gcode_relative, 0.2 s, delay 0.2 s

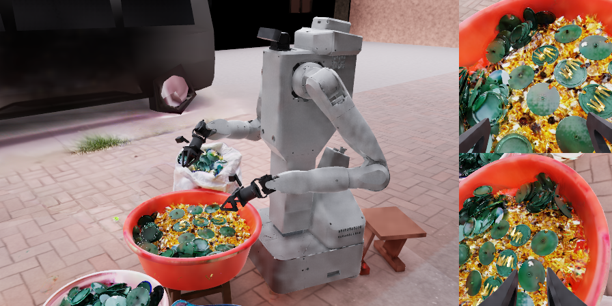R 506 -127 361, 58 48 -66, 36 -87 -33, 26. L 413 185 285, 69 -48 -54, -63 -77 -12, 89. Camera 934 1631 1078, -33 -88 -34, -94 35 0

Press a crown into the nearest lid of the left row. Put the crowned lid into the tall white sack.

T1 G91 G1 X7.7 Y26.2 Z-10.1 A-1.3 B4.1 C0.4 S26.2
T2 G91 G1 X-4.5 Y-5.6 Z-9.6 A1.1 B1.1 C-3.9 S89.3
